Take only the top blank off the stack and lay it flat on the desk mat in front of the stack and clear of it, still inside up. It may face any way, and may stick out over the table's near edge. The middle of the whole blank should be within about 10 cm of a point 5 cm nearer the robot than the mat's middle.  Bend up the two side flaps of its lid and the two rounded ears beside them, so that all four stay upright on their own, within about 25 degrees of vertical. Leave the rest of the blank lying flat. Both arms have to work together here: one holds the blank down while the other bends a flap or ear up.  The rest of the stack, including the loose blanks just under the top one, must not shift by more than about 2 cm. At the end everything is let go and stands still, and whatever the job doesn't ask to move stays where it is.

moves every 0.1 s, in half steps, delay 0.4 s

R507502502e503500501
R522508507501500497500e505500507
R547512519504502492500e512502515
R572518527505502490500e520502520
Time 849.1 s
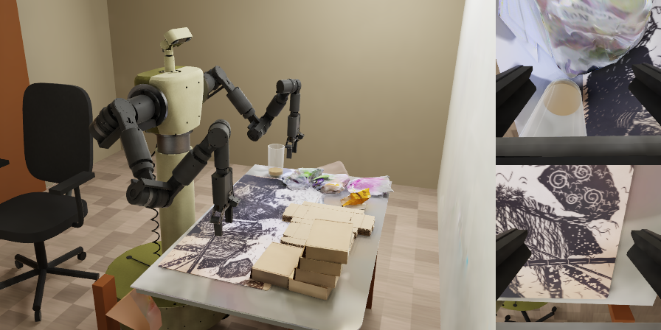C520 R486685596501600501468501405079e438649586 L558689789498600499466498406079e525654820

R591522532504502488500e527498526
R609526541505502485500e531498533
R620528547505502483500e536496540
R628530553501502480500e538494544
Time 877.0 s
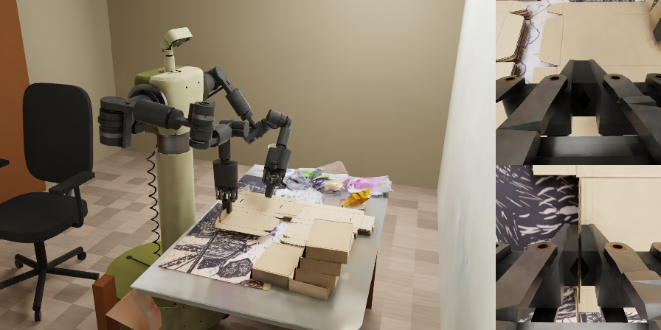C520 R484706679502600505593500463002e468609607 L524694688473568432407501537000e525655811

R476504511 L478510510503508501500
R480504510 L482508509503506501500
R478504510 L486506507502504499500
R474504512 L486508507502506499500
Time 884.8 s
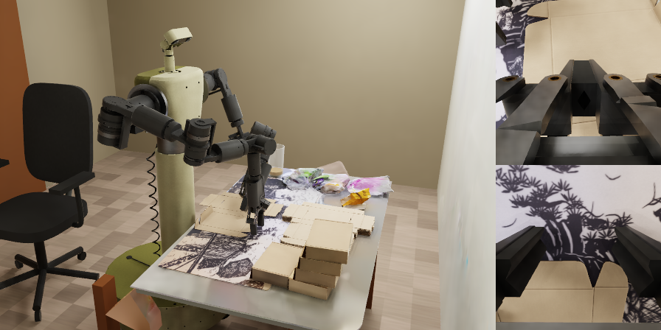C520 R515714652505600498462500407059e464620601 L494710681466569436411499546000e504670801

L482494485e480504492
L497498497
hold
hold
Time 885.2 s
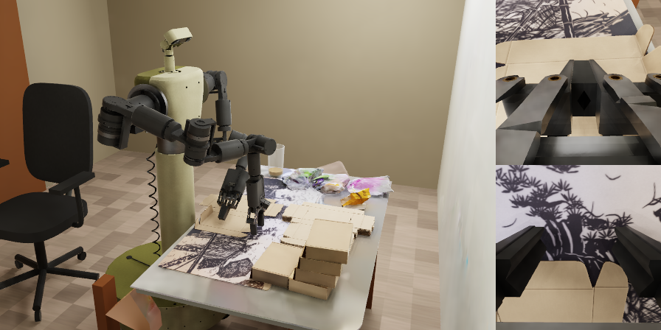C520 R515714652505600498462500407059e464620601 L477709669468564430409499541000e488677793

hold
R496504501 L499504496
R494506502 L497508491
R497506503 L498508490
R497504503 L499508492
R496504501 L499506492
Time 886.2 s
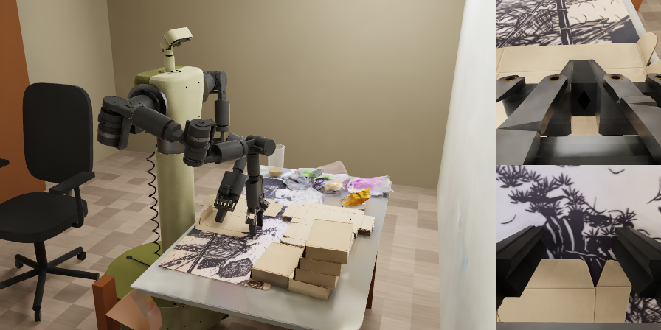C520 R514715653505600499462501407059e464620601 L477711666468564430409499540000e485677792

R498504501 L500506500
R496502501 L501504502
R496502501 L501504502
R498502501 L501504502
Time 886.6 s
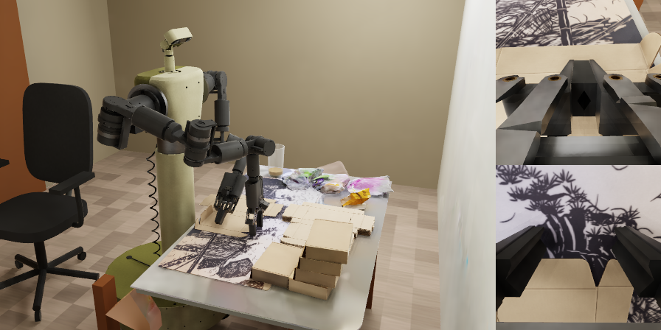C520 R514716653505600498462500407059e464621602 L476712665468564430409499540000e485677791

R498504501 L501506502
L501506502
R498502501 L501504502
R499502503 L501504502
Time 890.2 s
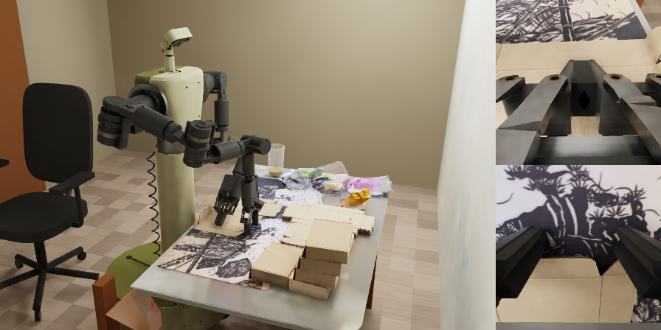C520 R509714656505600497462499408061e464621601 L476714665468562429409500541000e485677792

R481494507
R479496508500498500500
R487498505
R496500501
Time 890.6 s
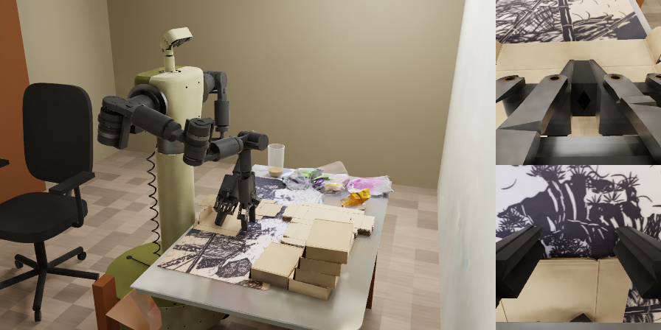C520 R506712657505600497462499407061e464619600 L476714665468562429409500541000e485677792

R498500501
R504490499
R509478497
R508482497
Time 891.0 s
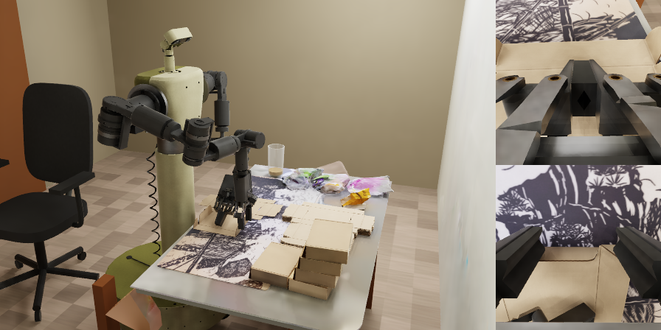C520 R503711658505600497463499407061e464619600 L476714665468562429409500541000e485677792

R506482498
R506476498
R508472499
R508472497
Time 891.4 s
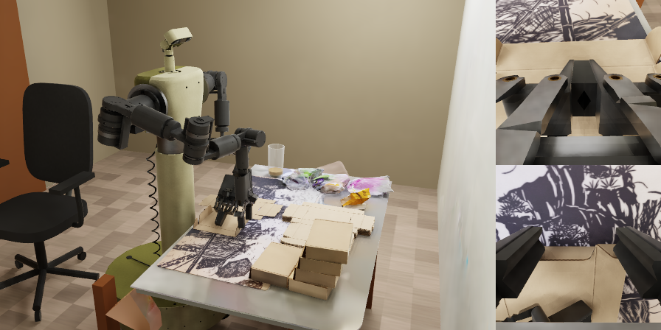C520 R504709657504600497463498407061e464617600 L476714665468562429409500541000e485677792

R504482499
R502494499
hold
hold
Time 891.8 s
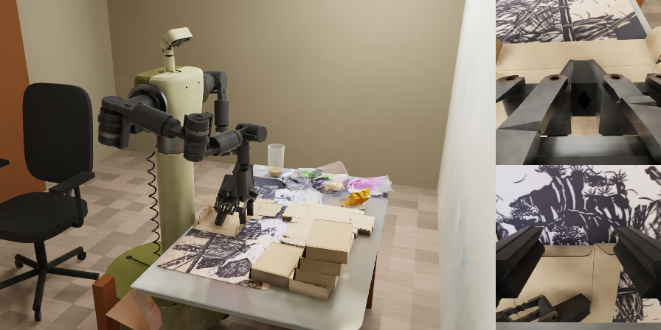C520 R505704657504600497463498407061e464615600 L476714665468562429409500541000e485677792

hold
R498490494 L501488502
R497482486 L501476504
R498482484 L501476502
R498482484 L505478507499500498540
R499482485 L506480515500500500540
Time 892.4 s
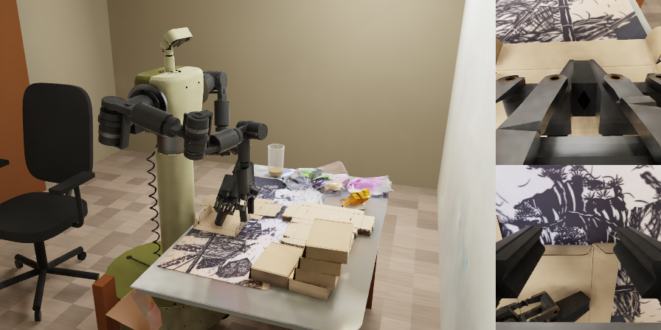C520 R505702656504600497463498407061e464614599 L477713666468563429409500540000e485677792

R498482484 L506478517500500500540
R497482486 L506478517500500500534
R499490492 L503488509500502500520
R499492492 L504490511500502500511
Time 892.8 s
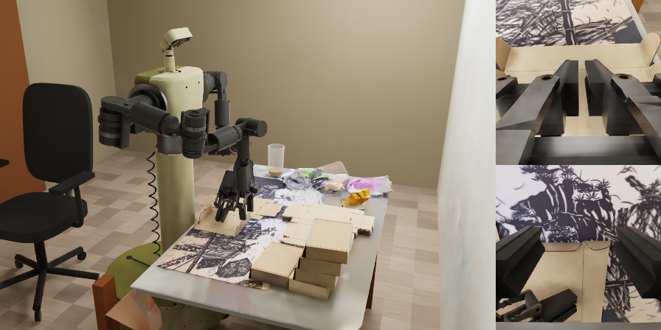C520 R504699653504600497463498407061e463612596 L478709668469564429408500540026e486677793

R498488490 L507486519
R498486488 L508486523
R498488490 L508488523
R498488490 L508488523
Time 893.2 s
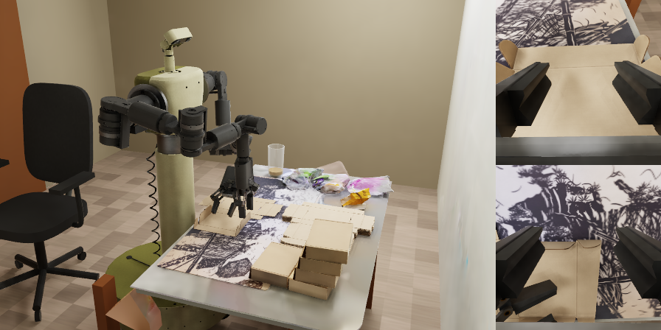C520 R504696651504600497463498407061e462610594 L479706671469564430409500541058e487677795

R498490490 L507488519
R500492494 L505492513
R500492494 L503492514
R500492494 L503492514
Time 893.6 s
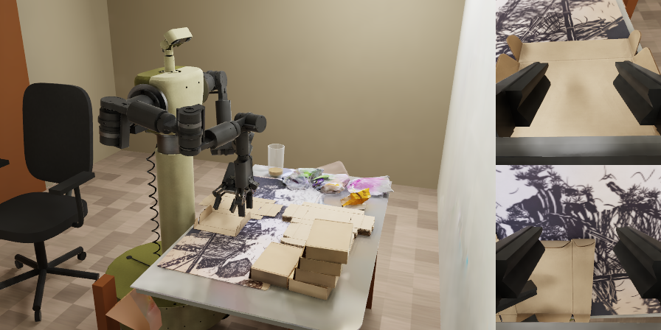C520 R504693648504600497463498407061e461608593 L481704676469564430409500541058e489677797

R498494494 L505492513
R498494494 L504492511
R500494494 L503492509
R500494496 L503492509
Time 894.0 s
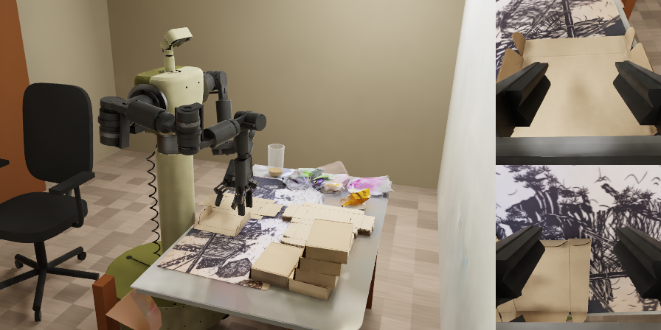C520 R503692647504600497463498407061e461607592 L482702679469564430409500541058e490678800

R499496496 L503494508
R499496496 L503496508
R499496496 L500496506
R501496497 L500494506
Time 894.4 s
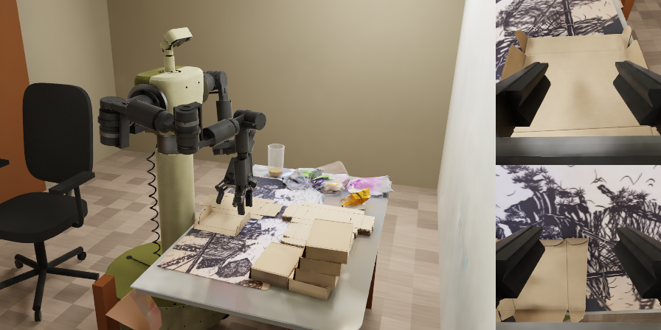C520 R503690646504600497463498407061e460607591 L483701681469564430409500541058e491678801

R499496498 L502496506
L501496504
R501498497 L501496504e492504501
R501498497 L500496504e491504499
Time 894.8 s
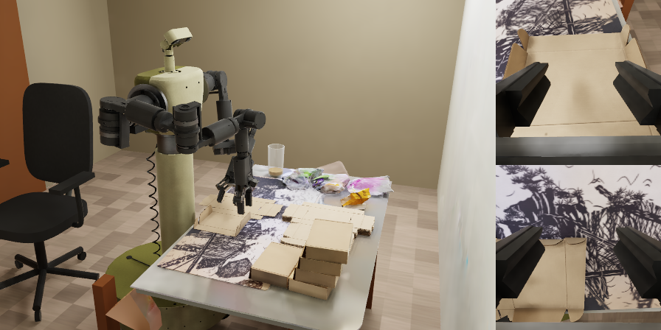C520 R503690645504600497463498407061e460606590 L484700683469564430409500541058e491678802

R499498498 L499496503
R499498498 L499496503
R499498498 L501496504
R499498498 L501496504
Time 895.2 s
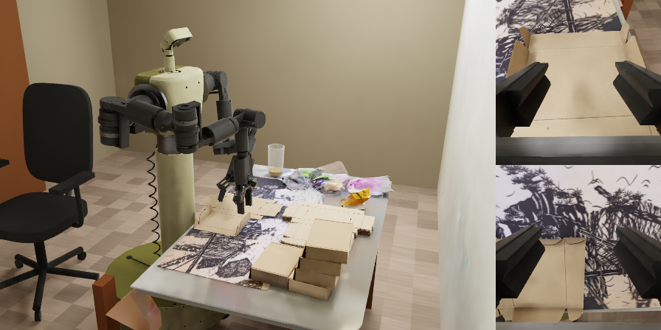C520 R503689645504600497463498407061e460606590 L485699684469564430409500541058e491678802

R499498498 L501496502
R499498498 L499496503
R499498498 L500496504
R501498497 L501496504
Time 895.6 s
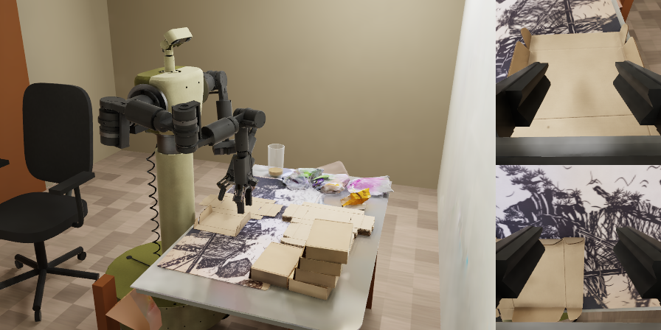C520 R503689644504600497463498407061e460606590 L485699685469564430409500541058e491678803

R501498497 L501498504
L499498503
hold
hold
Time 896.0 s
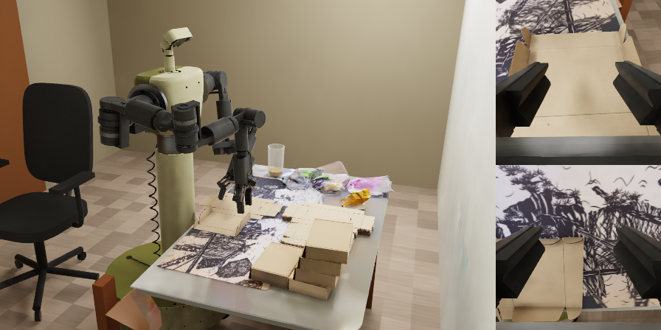C520 R503688644504600497463498407061e459605589 L485698685469564430409500541058e491678803

hold
hold
hold
hold
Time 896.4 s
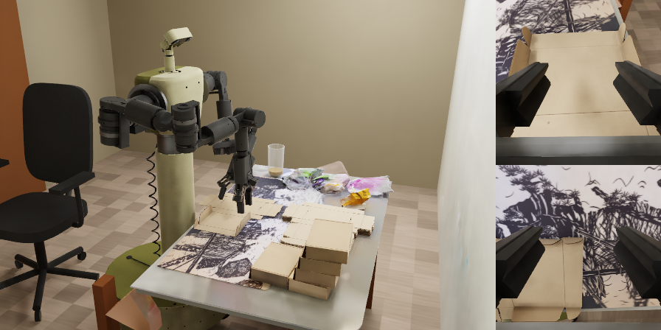C520 R503688644504600497463498407061e459605589 L485698686469564430409500541058e491678803

hold
hold
hold
hold
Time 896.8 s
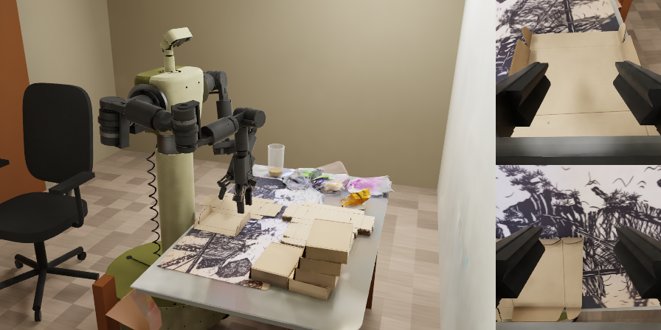C520 R503688644504600497463498407061e459605589 L485698686469564430409500541058e491678803

hold
hold
hold
hold
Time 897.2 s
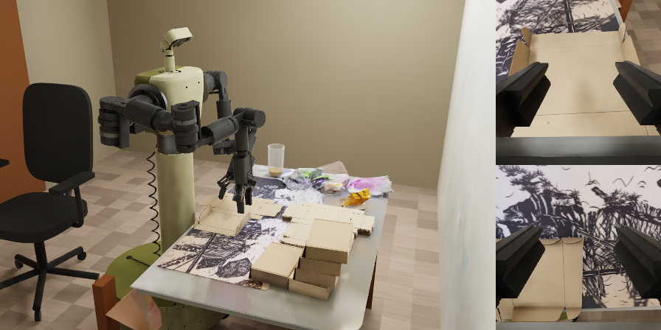C520 R503688644504600497463498407061e459605589 L485698686469564430409500541058e491678803

done
